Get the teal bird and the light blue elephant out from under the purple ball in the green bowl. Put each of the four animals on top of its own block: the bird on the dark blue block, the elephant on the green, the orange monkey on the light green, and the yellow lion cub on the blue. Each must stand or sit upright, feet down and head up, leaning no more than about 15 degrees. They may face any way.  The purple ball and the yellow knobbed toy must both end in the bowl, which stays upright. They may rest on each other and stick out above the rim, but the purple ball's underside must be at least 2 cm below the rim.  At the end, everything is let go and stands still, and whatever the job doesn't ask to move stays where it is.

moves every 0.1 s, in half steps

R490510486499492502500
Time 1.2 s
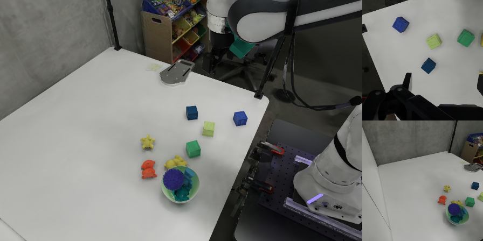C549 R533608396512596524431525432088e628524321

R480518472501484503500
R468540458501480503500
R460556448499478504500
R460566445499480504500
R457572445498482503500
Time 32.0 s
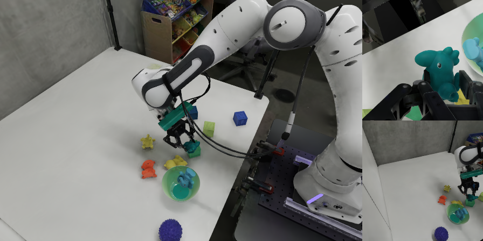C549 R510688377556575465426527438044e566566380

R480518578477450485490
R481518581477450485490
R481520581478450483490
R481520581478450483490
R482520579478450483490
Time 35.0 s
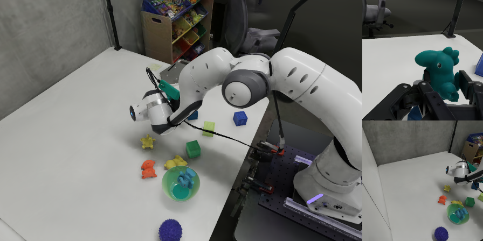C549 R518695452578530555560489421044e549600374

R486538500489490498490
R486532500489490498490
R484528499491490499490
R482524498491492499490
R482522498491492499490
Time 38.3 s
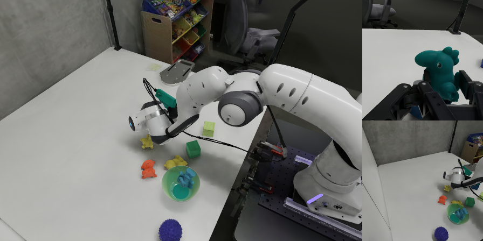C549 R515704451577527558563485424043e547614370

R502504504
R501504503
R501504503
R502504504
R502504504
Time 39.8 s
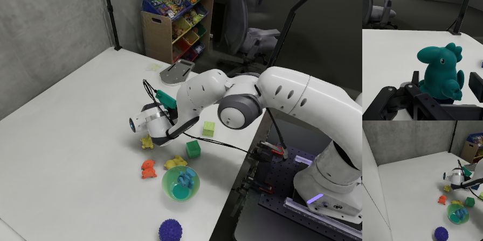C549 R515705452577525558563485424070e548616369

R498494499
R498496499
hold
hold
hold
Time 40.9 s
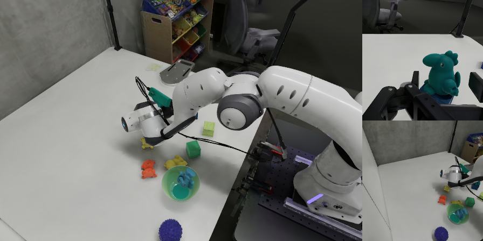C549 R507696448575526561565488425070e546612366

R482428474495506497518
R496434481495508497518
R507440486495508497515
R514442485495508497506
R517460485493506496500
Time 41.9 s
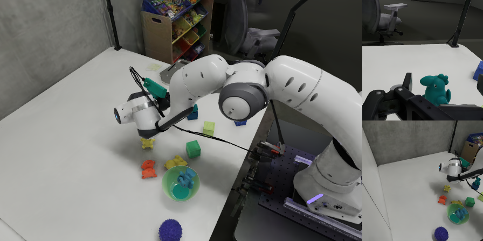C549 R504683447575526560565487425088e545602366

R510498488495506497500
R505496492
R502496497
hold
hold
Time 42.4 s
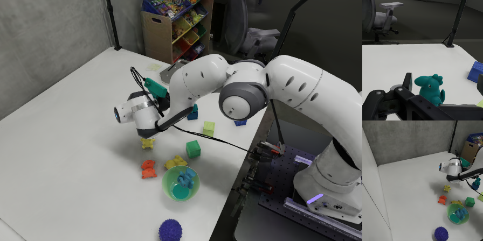C549 R505682445577526558563485424088e545602365

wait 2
R490504489501498503500e497498493
R472512462497492505500e493484478
R446520419493484510500e484460456
R421528369491474518500e477432425
R412530320489468524500e476402398
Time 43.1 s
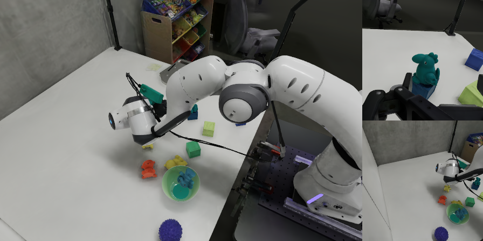C549 R497687433572535560568483429088e543598359

R423526282487468530500e481376375
R452520260485474533500e496358361
R488514253483480537500e514346354
R524508260482488538500e536340358
R553502274481496540500e555342369
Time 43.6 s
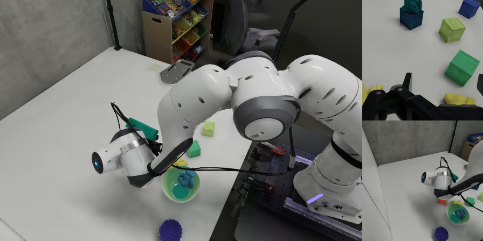C549 R486694383554557562580488442088e542579335

R575496295481504540500e570350383
R585492324481510540500e578362400
R584490357483512537500e579380420
R575488394486512532500e572402442
R557490435492512523500e556428465
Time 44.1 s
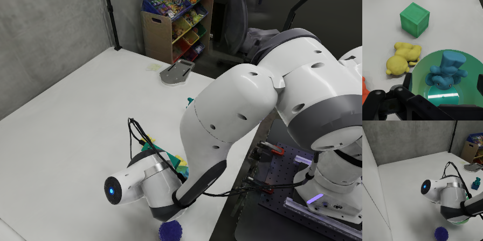C549 R498694349544573552579495439088e552560318

R535492473496508517500e537454484
R516496498500506514500
R503498509502504511500
R500500512503504509500
R497502508502502508500
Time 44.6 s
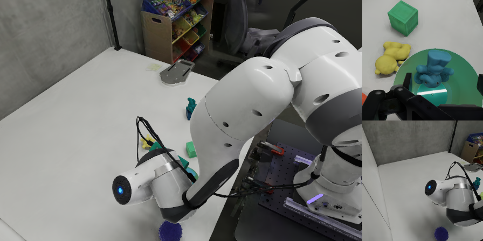C549 R502693347542576550578497438088e555555316

R494502506502502508500
R495500504503502507500
hold
hold
hold
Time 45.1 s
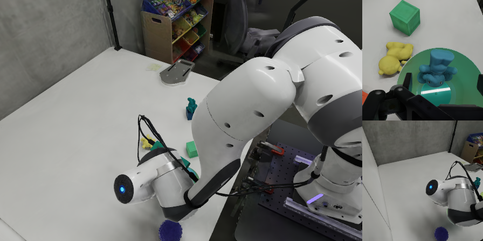C549 R501693347540577550577500437088e556555316

hold
hold
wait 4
R505528511
R510554518
R510562521
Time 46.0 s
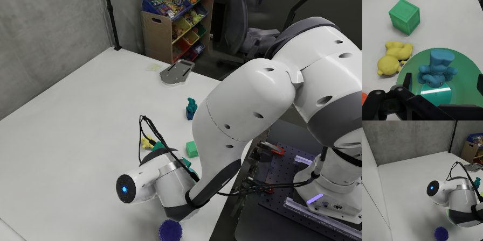C549 R502695348540577550578500437088e555555315

R511570524
R508568524
R506560523
R504548519
R501540517
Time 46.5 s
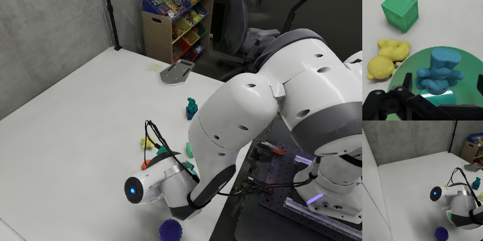C549 R505705351541577549577500437088e552560315

R499534516
R497532515
R497530515
R497530515
R498526513
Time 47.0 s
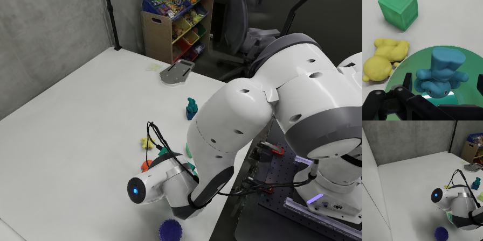C549 R506708352541577549577500436088e551562316

R500522512
R503516509
R502514508
R500512507
R497510508
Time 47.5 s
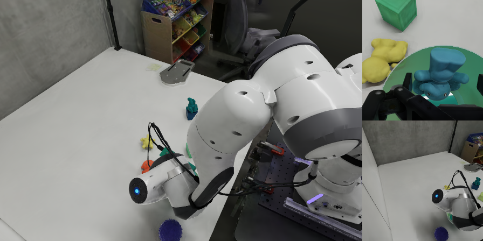C549 R507710353541577549577500436088e550563316

R497510508
R497510508
R497510508
R497508505
R497506501
R497504498
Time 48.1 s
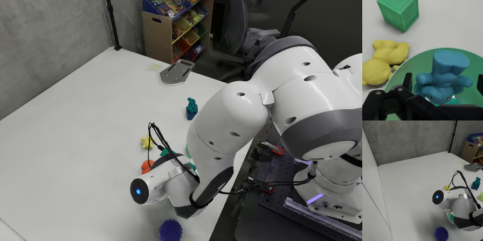C549 R507711354540576550578500437088e550563316

R495502497
R495500497
R494500498
hold
hold
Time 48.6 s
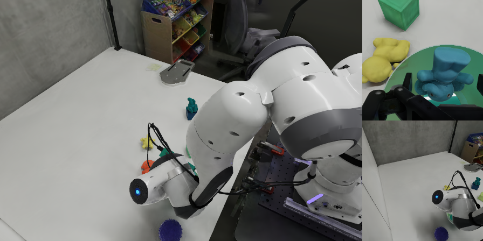C549 R506711353540577550578501437088e549564316

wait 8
R503498499
hold
hold
hold
hold
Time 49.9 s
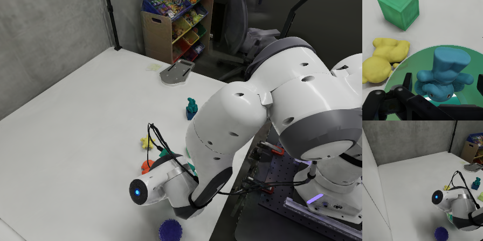C549 R506711354540577550578500437088e549564316

R500498500500500500460
R500498500500500500460
R500498500500500500460
R500498500500500500460
R500500500499500502460
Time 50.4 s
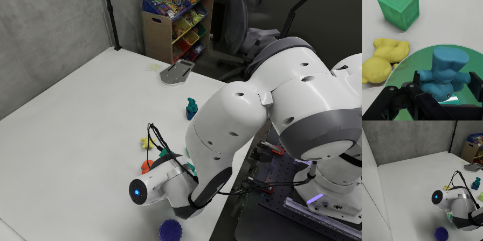C549 R506711354541576550577500437067e549564316

R501500498499500502460
R501500498499500502460
hold
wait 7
R502476497
R504452493
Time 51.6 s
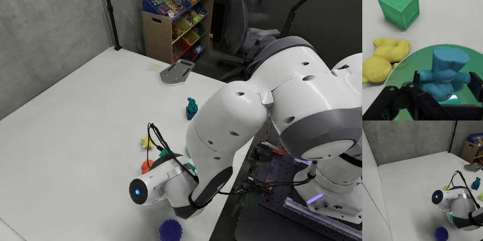C549 R506710353540577550577501437067e550563316

R502418489497498501490
R500392488
R498378499487494501490
R497374512478490505490
R493414543466486509490
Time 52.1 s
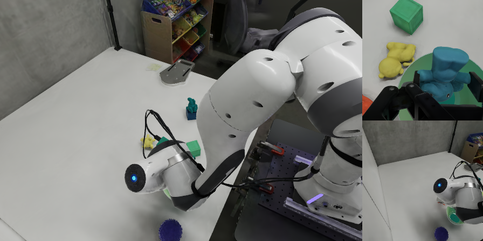C549 R502694352535582546579501438067e557552320

R492456571456486512490
R491494590451484513490
R492516595448484514490
R495516562463488509490
R491514554462486511490
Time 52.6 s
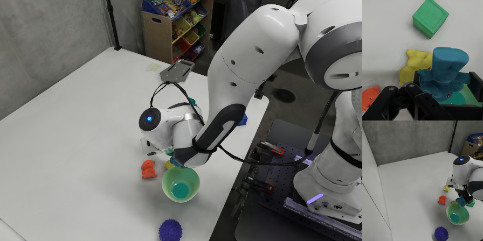C549 R500692370524594525583494445067e563545335

R483512548458484513490
R484508532466486511490
R482506553465484513490
R478508562461484515490
R479508546468486512490
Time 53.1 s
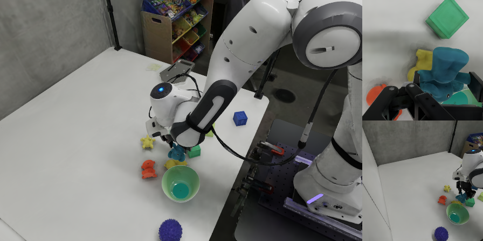C549 R499694379514599505587490452067e565545348

R472512561465484513490
R466520566461482515490
R464524548466486511490
R464536558463486512490
R463544560458484513490
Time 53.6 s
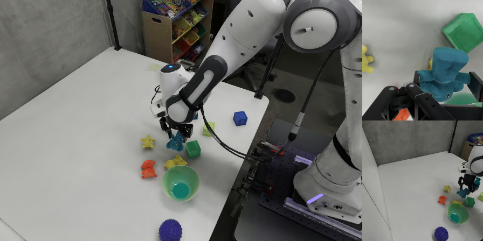C549 R497695391505599488591490459067e568548362

R464540544463484512490
R464554551462484514490
R465562546462484514490
R463566542461484512490
R464556529469488511490
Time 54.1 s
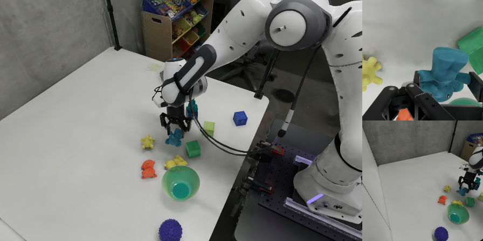C549 R495703401500595470594490467067e568558376

R466556519476492508490
R469552504481492507490
R472548496484492506490
R476542496487492506490
R481538497488494504490
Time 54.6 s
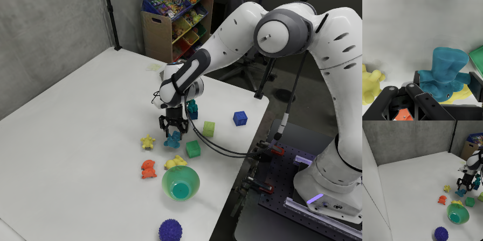C549 R493711404499594465595490469067e566567381

R483532501488494504490
R486530500488494504490
R486528500488494504490
R487528498488494504490
R487526498488494504490
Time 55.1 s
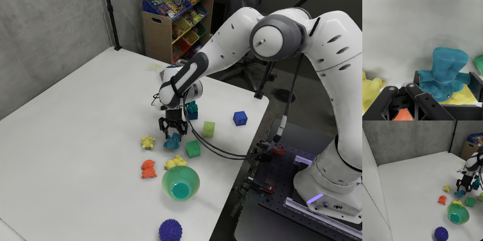C549 R492715404499593464595490470067e565571383

R488520497489496505490
R488514497489496505490
R489510495491496503490
R488508497491496503490
R489510495491494503490
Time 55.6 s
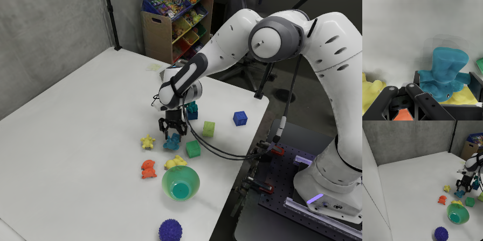C549 R491716404498593462595490470067e565572384

R491510496492496504490
R494508498494496501490
R498506499
hold
hold
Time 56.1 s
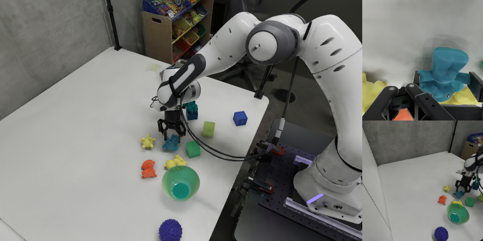C549 R490717404498591459596490473067e564575385

hold
R501496498
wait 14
R503500499
R504500501
R504500501
R504500501
hold
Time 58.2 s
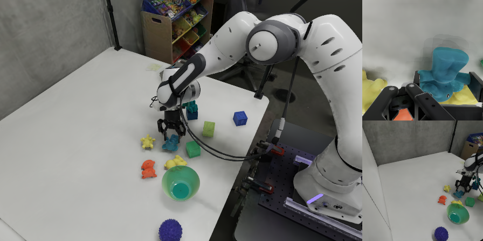C549 R490717404498591459596490473067e564575384

hold
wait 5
R496508502499502502490
R493512503
R492518504496502499490
R489520505
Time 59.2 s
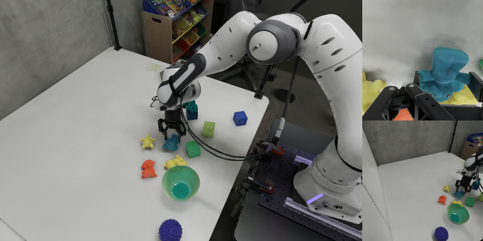C549 R491717404498591459596489473067e564575384

R489526505
R487532506
R486534507
R484534506
R483530508
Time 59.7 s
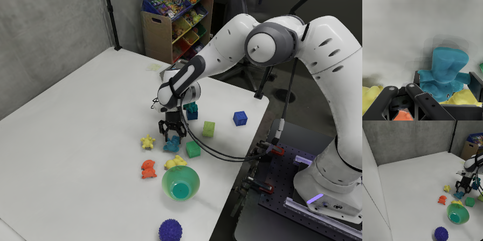C549 R491719404499591458595488472067e564576385

R483524508
R483520508
R483516508
R483516508
R484516506
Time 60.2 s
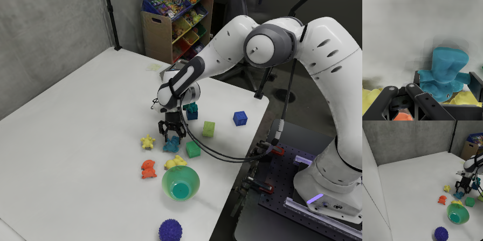C549 R491720404499591458595489472067e564578385

R487514506
R491512503
R500500500
R500500500500500500490
hold
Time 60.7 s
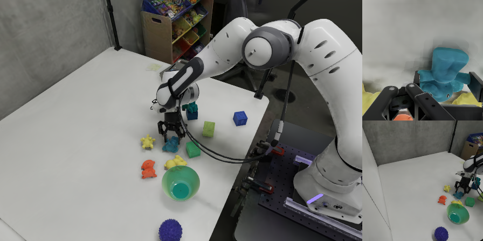C549 R490721404499590457595488472067e563579386

hold
R500500500500500500521
R500500500500500500521
R500500500500500500521
R501500498500500500514
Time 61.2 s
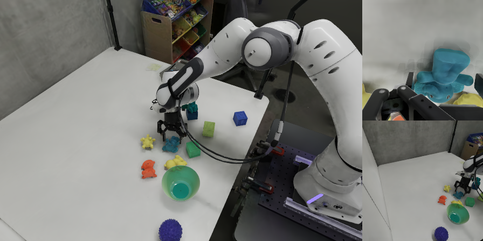C549 R490721404499590457595488472085e563580386

R501498498500500500506
R501496498
R501496498
R501496498
R501496498
R501496498
R501496498
R503496499
R502472508
R502446516503500499500
R502420523514502497500
R505398525523502491500
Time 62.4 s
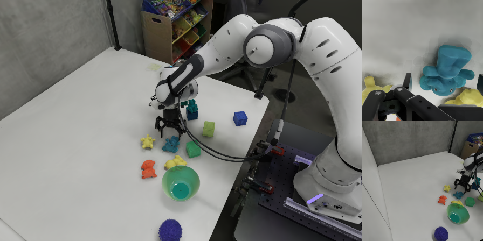C549 R488716407498592460595490471088e563576384

R511410509533504486500
R514430493543506482500
R514456478551506481500
R514474471554506483500
R514482468554508483500
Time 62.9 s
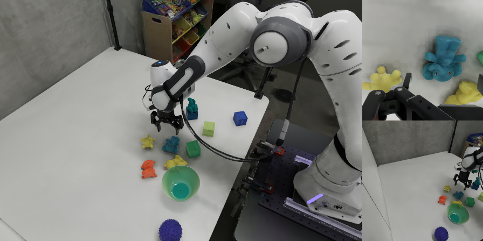C549 R486705406507599486593488466088e560564370

R513484473553508485500
R513482477553508485500
R510482481552508486500
R508482481554508487500
R505482482554508487500
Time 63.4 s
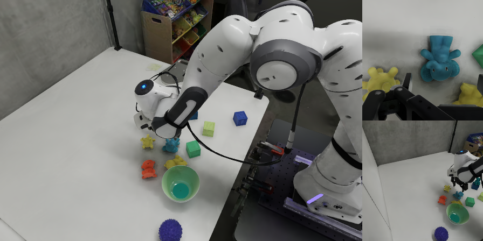C549 R485703400518597518591491459088e552561350

R503484481554508487500
R503486481552508486500
R502490482553508485500
R500492486553508485500
R499508502541508489500
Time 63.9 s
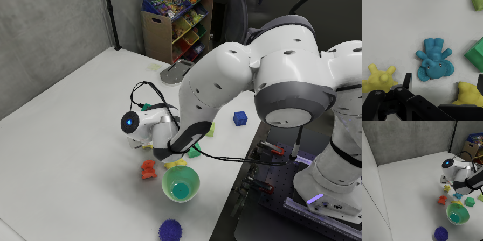C549 R485699392526585546589498454088e548563331

R499520516529506493500
R502528530519504493500
R505528537513504494500
R504524534511502495500
R504522527509502497500
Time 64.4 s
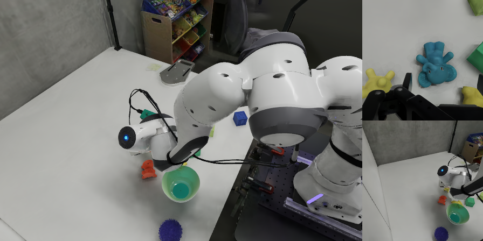C549 R485703394529579553588499452088e545569327

R503522521509502497500
R501522520508502498500
R501518517508502498500
R499512516507502497500
R498508513
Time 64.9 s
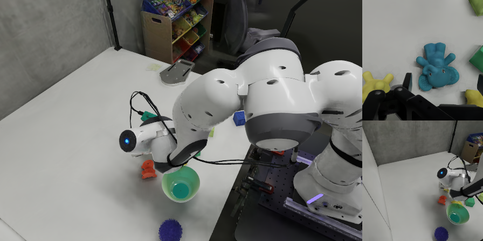C549 R486706395530578555588500452088e544572326

R498504513
R500502512
R502502511
R501504510
R501504506
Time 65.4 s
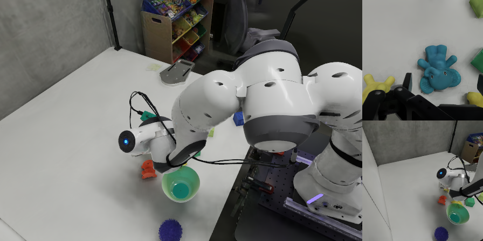C549 R485706396531577556587500451088e543573326

R501502503
hold
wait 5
R507520519
R511542538
R513552547
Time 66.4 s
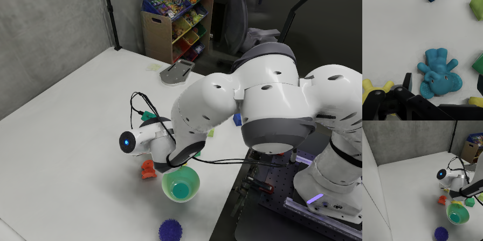C549 R487708399533576557587500450088e543575327

R511564548
R506564545
R504558538497496505500
R497546529497496505500
R496538524497496505500
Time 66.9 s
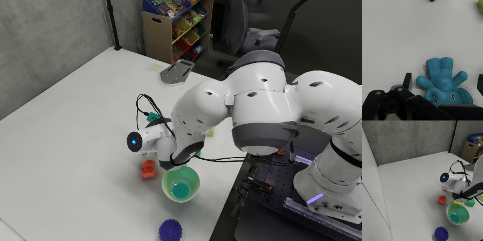C549 R491716406533575557587499450088e540581330

R495532518497498505500
R495530516497498505500
R495528516497498505500
R495528516497498505500
R495526516497498505500
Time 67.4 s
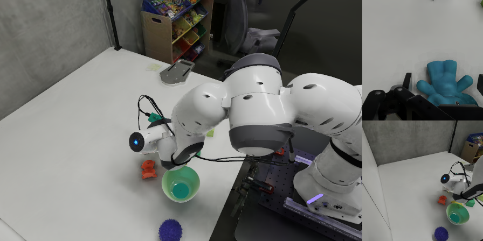C549 R492719408534575557587499450088e540584331

R496522509497498505500
R499518504497498505500
R499514502496498507500
R497512501496498507500
R497512501497498505500
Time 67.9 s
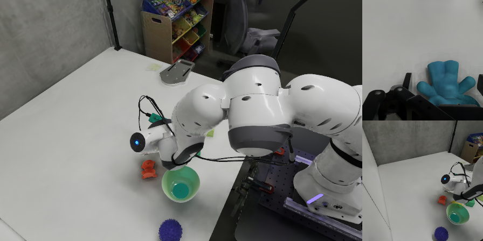C549 R492720408533575557587499451088e539585332

R499512502497498505500
R499512502497498505500
R502510501
R504506501
R503502499
